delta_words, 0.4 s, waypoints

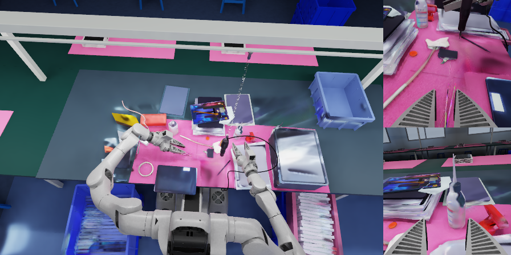R 305 1301 624, -12 39 91, 99 8 10, 68. L -45 1344 609, 76 64 -3, 3 -9 -100, 32. Camera 1400, 1 87 50, 100 -1 0

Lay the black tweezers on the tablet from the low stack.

R right 20 down 3 away 38 tipaway 3 cw 1 tipright 4 open 2 L left 12 down 11 near 8 tipaway 6 cw 9 tipleft 5 open 1
